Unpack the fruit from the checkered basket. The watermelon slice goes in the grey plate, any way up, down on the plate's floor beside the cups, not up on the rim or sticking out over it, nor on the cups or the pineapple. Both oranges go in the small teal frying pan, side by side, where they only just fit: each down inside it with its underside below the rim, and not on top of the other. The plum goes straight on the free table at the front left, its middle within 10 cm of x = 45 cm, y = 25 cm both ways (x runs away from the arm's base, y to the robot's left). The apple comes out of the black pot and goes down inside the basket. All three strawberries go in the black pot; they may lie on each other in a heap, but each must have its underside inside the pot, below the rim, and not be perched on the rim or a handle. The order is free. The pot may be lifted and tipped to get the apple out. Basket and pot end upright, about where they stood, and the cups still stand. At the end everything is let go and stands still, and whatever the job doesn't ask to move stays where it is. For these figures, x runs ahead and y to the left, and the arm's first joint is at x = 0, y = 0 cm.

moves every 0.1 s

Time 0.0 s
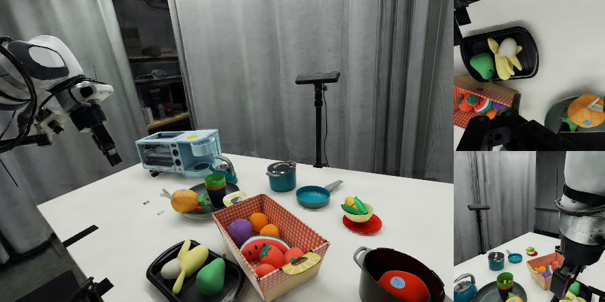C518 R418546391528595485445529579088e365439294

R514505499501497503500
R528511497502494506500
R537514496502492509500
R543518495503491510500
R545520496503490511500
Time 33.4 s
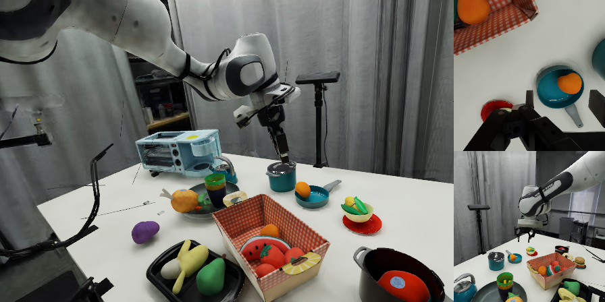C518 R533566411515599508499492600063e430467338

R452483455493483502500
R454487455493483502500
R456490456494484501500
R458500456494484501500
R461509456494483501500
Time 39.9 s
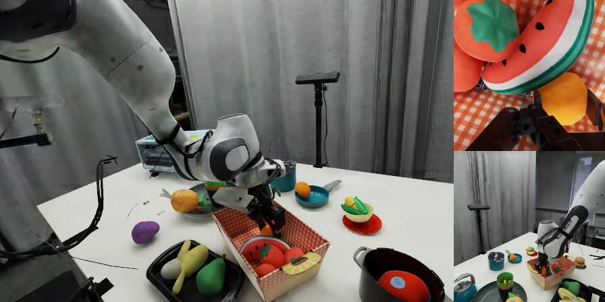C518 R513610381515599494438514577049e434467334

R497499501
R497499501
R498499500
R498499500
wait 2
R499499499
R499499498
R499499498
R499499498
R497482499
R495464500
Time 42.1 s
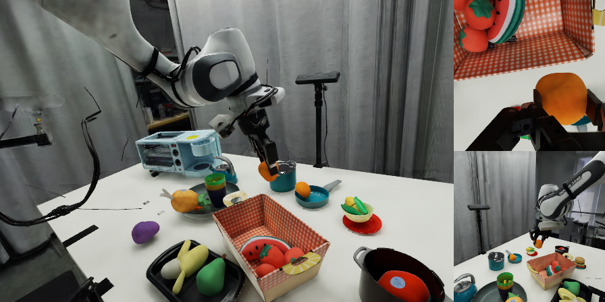C518 R520563391519598506480498598049e419451324

R539480531509518502490
R543490532508517502490
R547496533508517502490
R547499533508517502490
R549504534509517502490
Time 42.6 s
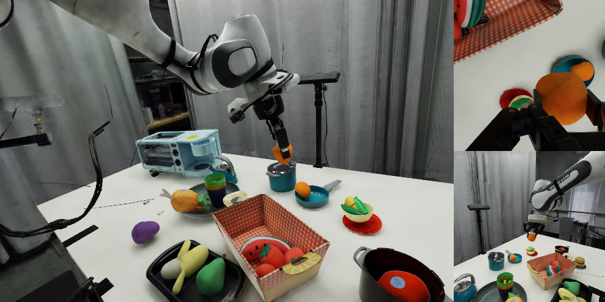C518 R533557400522597511502489599049e425457329

R549507534509517502490
R548509533509517502490
R548513533509517502490
R548517533509517502490
R547518531509516502490
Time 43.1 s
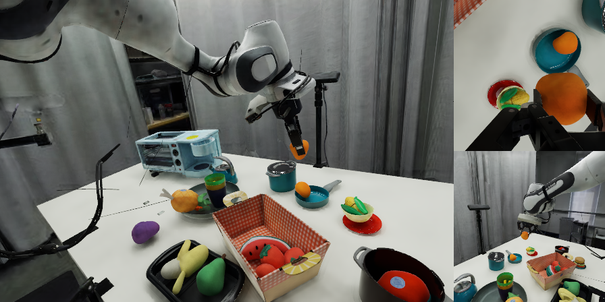C518 R547560409525596515524479595049e434469335

R546524530509517501490
R544528528509517501490
R540529526508515501490
R531523521507511501490
R524522517506509501490
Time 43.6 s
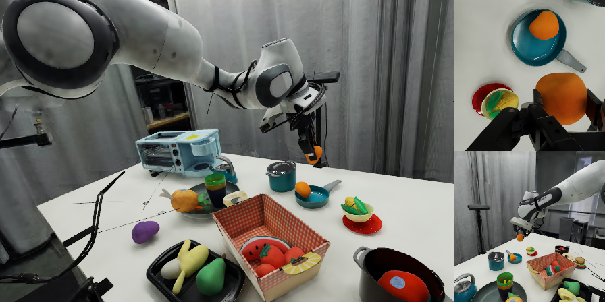C518 R559569416528594517541472587049e442484341

R519520513506509501490
R516518511506508501490
R514517509506507501490
R513515509505506500490
R512513508505505500490
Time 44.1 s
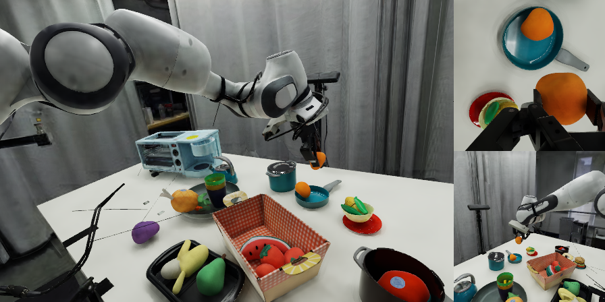C518 R562576418529594518549470582048e444491342

R512511508505504499490
R511511508505504499490
R511511507505504499490
R510510507504504500490
R509507506504503500490
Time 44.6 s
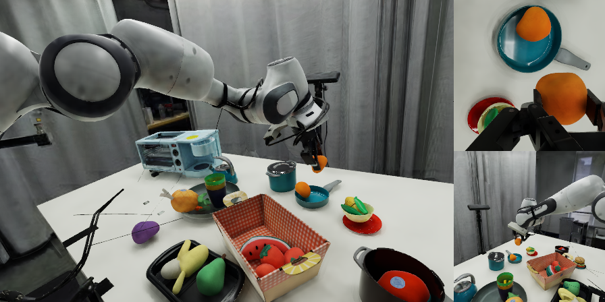C518 R563579419530594518552468579048e445494343

R509504506504501500490
R508503505503501500490
R507502504503500500490
R507502503
R506502503
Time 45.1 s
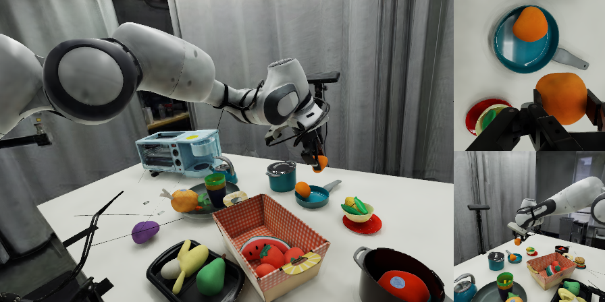C518 R564579420531593519553467578048e445495343

R506503503
R504502502
R503502501
hold
hold
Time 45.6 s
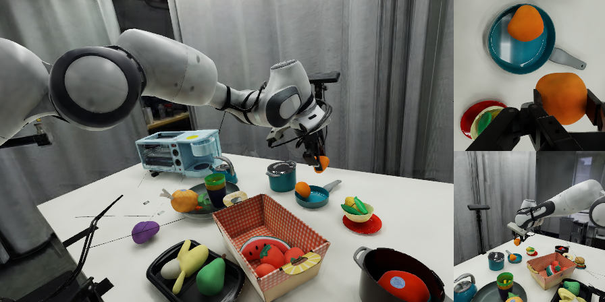C518 R565580420531593521553465577048e446498344

R500499499
R498499499
R497499500
R497500500
R497500500
R497500500
R497500500
R496511499501503501490
R496522499502505502490
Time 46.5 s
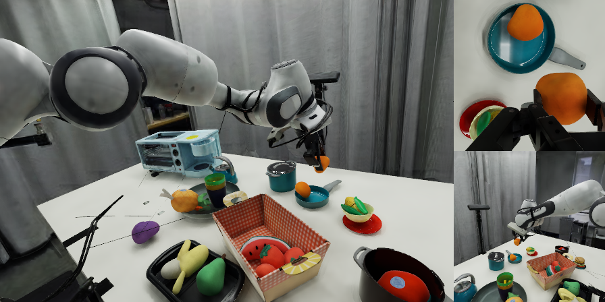C518 R565581420530593521553465577048e446499344

R496534498502507502490
R498542499503509501490
R500546500503508500490
R502544501502506499490
R503537502502504498490
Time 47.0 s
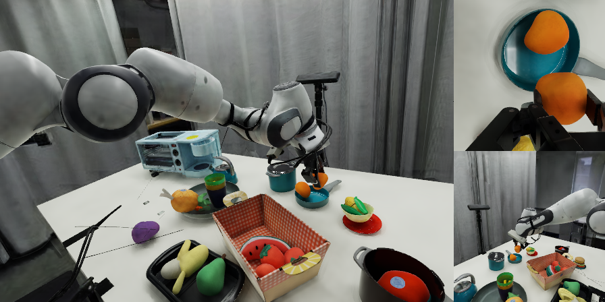C518 R563594419528594520558467574048e447504344

R505529503502503498490
R506522505502503498490
R507517505502503498490
R507513506503503497490
R506511505503503497490
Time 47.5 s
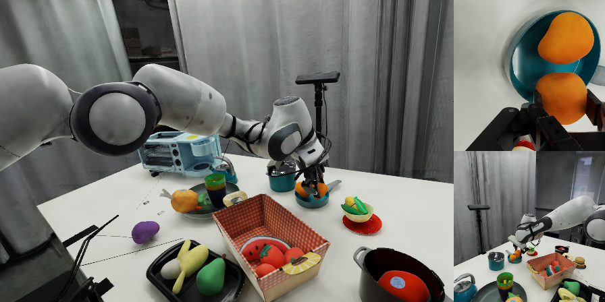C518 R562604419528594520559467574048e448510345

R506510505502503498490
R505509505502502498490
R505509505502502498490
R504508505502502498490
R505507504502502498490
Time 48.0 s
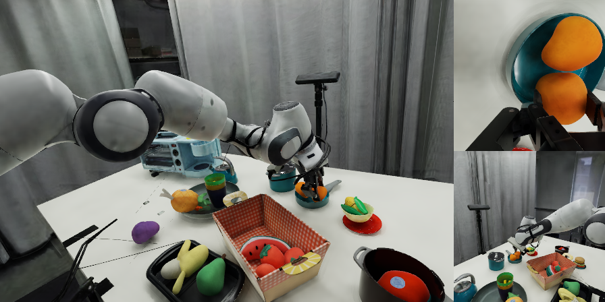C518 R562607420528594520559466574048e448512345

R505506504502503498490
R505504503502503498490
R505503503502503498490
R505502503502502498490
R505502503502502498490
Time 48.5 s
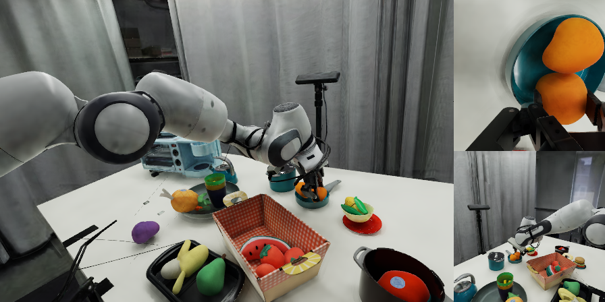C518 R562608420529594520559466573048e448513345

R505502503502502498515
R505501502501502498515
R503501502501501499515
R502500501500501499509
hold
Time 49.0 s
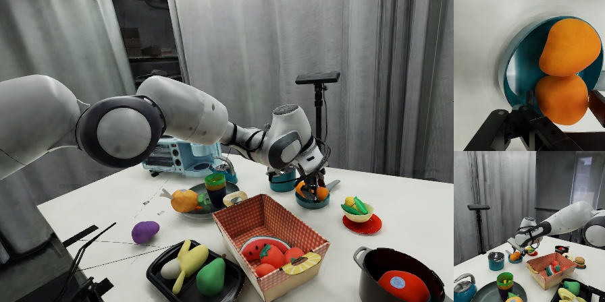C518 R563609421530593521560464571063e448515345

hold
hold
hold
hold
hold
R495484495
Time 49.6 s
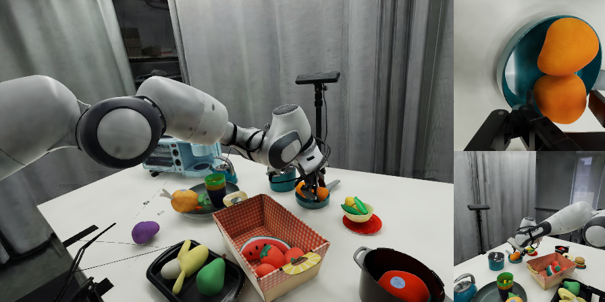C518 R564608421531593521560464571063e448513345

R489468491
R480452485498498502500
R469440478497496504500
R458445471495494506500
R449456465494492507500
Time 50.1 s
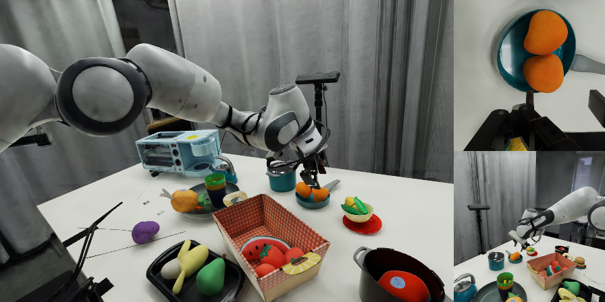C518 R563594419532592522559463572063e447501344

R445469462493491508500
R442479459492490509500
R441484457492490509500
R442486458493490509500
R442486456493490509506
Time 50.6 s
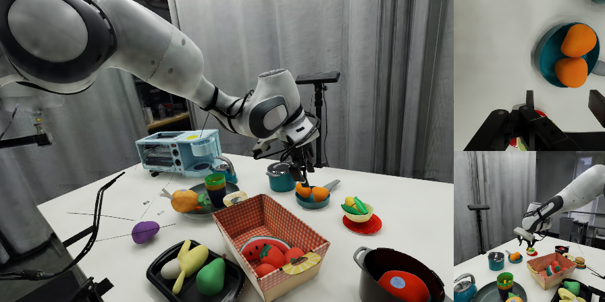C518 R549586408524596517554472580063e440480339

R442486455494490509506
R444486456494490508506
R444487455494490508500
R443488455494490508500
R445489457494490508500
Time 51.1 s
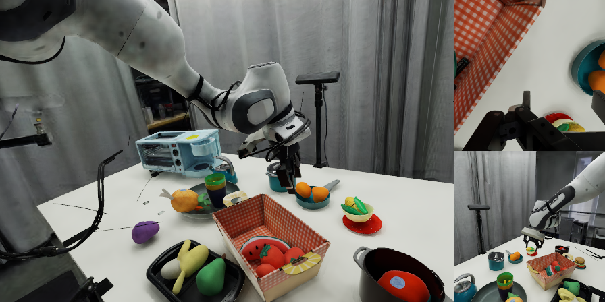C518 R537583397517598513548480585069e435468334

R445490456494490508500
R445490456494490508500
R447491457495490508500
R447493457495490507500
R447494457495490507500
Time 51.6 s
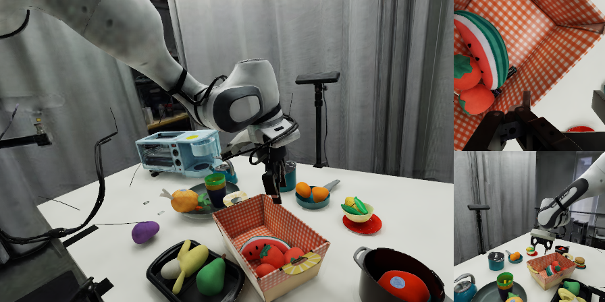C518 R522582384509599507540490591069e428458327

R450495459495491507500
R458494467496493506500
R463496471497493505500
R468498475498494505500
R470500477498494505500
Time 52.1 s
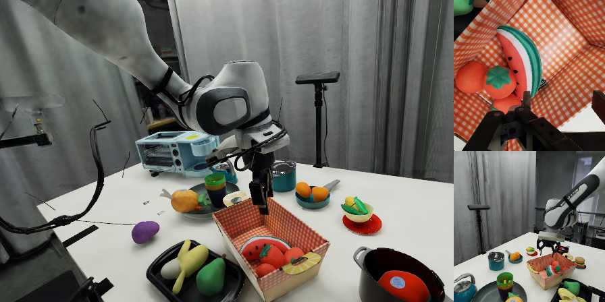C518 R512583376504600503534496594069e424453323

R473501479498495504500
R476500481498495504500
R478498483498495503500
R479497484499496503500
R480497484499496503500
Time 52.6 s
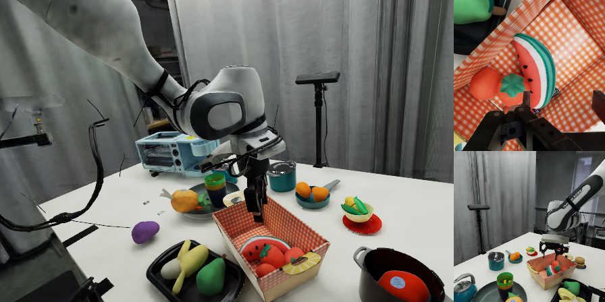C518 R508585372501600501531498595069e423452322

R480497484499496503500
R482496486499496503500
R485495488499497502500
R486494490500498502500
R487494491
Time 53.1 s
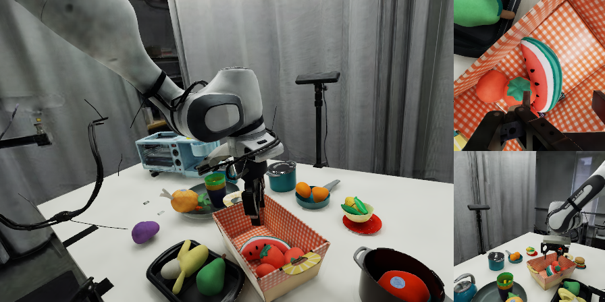C518 R506586371500600500529500596069e422452322

R488494491
R488494491
R490494492
R492495495
R495497498
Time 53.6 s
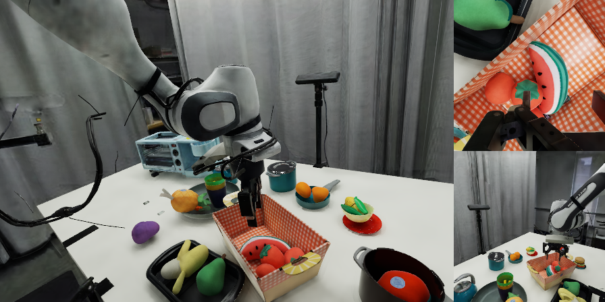C518 R504584368499600500528500596069e420450320

R497499500
R499502501
R501502502
R502502502
R502502502
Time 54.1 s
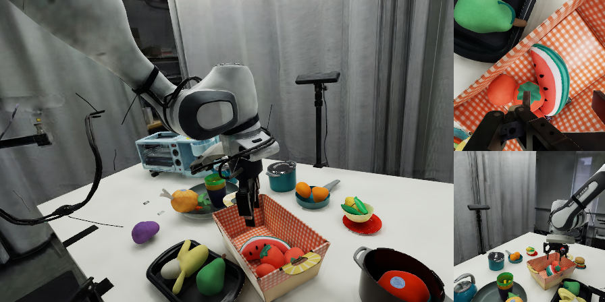C518 R503584368499600500528500596069e419449320

R502502502
R502502502
R502502502
R502502502
R502502501
R503513502
R503524503
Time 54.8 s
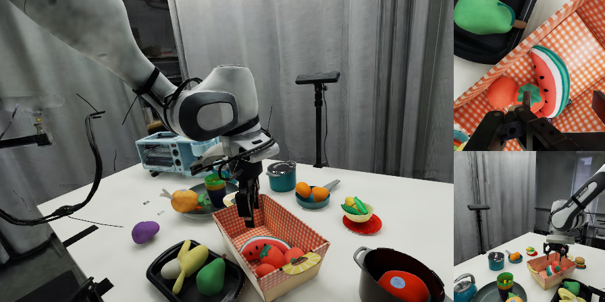C518 R502584368498600500528500596069e420450320

R505536503
R506544504
R507546505
R507542505
R507535505
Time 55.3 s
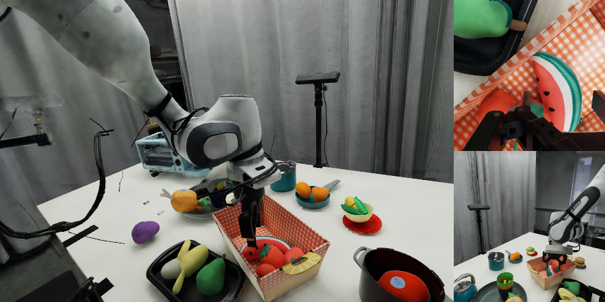C518 R502600368497600500528501596069e427456325

R508526504
R507520504
R507515504
R506513504
R506511504
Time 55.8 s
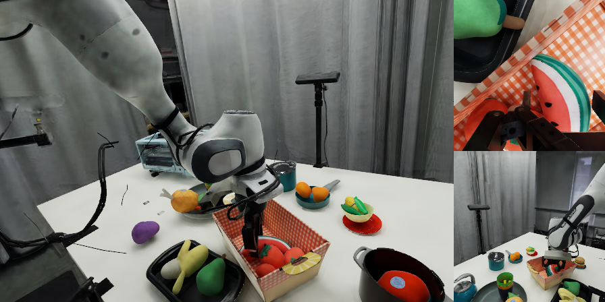C518 R502607368497600500528501596069e431460327

R505508503
R505508503
R505509503
R505508503
R505507503
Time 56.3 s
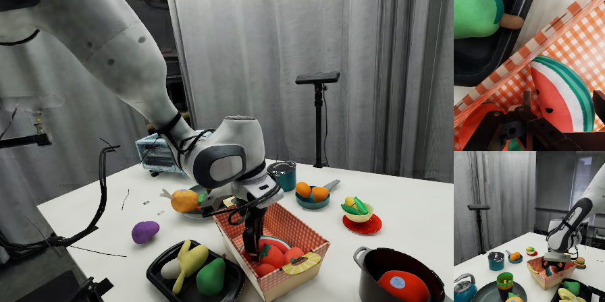C518 R502610368497600500528501596069e432462328

R505506503
R505504503
R505502503
R505501503
R505500503
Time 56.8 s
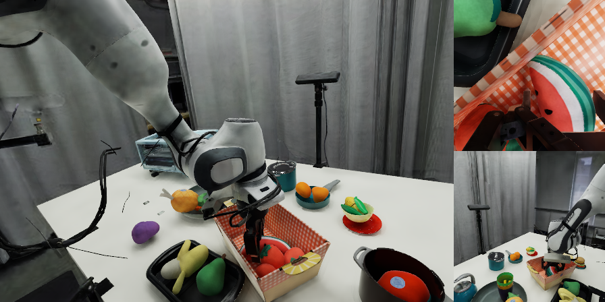C518 R503611369498600500528501596069e433463328

R503501502
R502501501
R501501500501501499460
R500500500500501500460
R499499500500501500460
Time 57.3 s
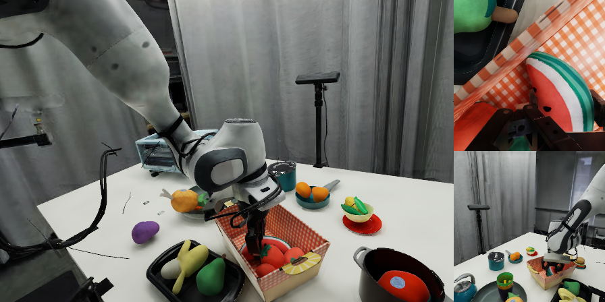C518 R504611369499600501529499596054e433463328

R499499500500500500460
R499499500500500500460
R499499500500500500460
R499499500500500500460
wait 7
R499483504
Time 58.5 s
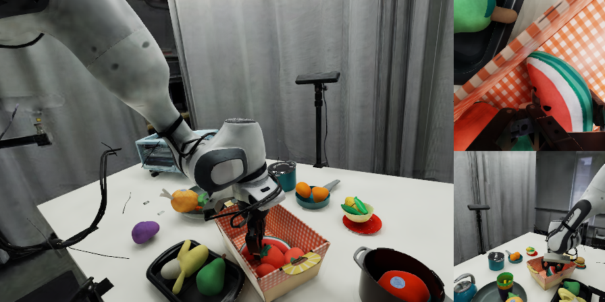C518 R504611369499600501529499596052e433462328

R500466508
R500447514
R498433516
R493429523498500501490
R488431529498499501490
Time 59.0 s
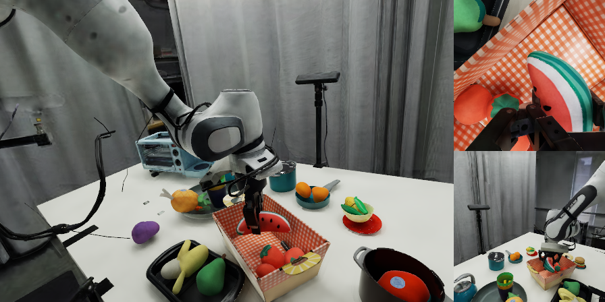C518 R504593376500600503527497596052e426456325

R481441537497499501490
R478451541497499500490
R477463540496499500490
R479473537496499500490
R482479532496500500490
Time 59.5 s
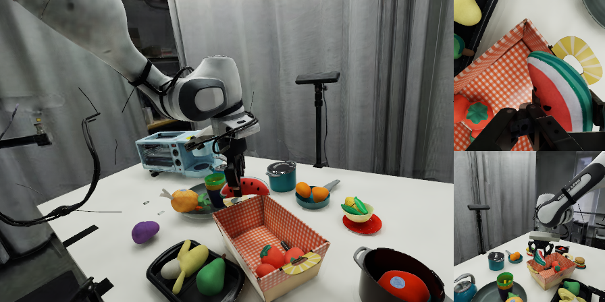C518 R496577394499600504524496597051e418451325

R484484531496500500490
R484485532496500499490
R484486531495500499490
R483489534495500499490
R483491535496500499490
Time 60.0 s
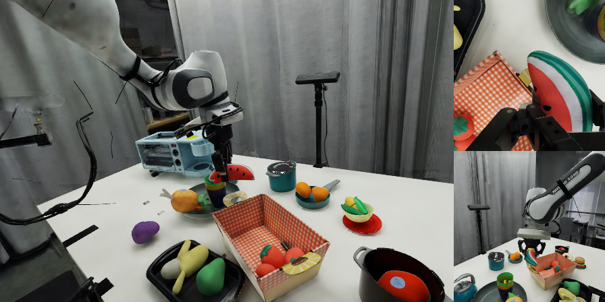C518 R489572406499600504522497597051e415451328

R484494535496500499490
R485497536496500499490
R485499537495500499490
R486500537495500499490
R485502538496500499490
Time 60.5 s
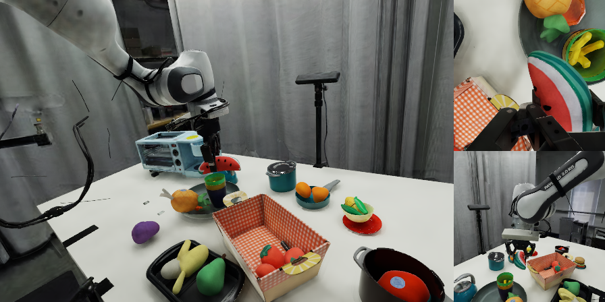C518 R479569422499600504520497598051e414453333

R485503539496500499490
R486504538496500499490
R486505539496500499490
R485506540496500498490
R486507538496500498490
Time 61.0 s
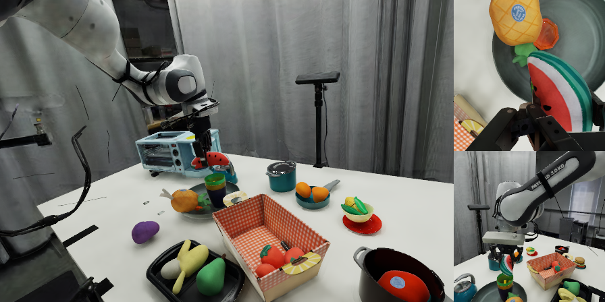C518 R470569438498600504517497598051e414457340

R485509539495500498490
R486510538495500498490
R488510536496500498490
R494509527496501498490
R497510522496501498490
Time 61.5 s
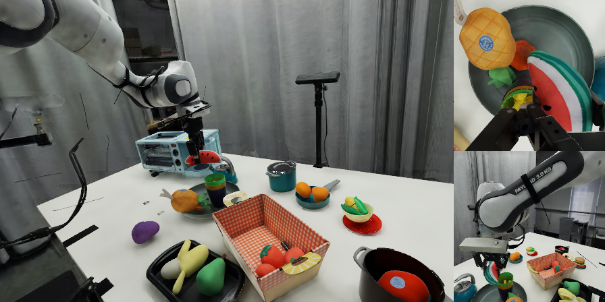C518 R462571451498600503515497599051e414463347

R499511518496501498490
R499511516496501498490
R499511514496501497490
R499510512496501497490
R500509510496501497490
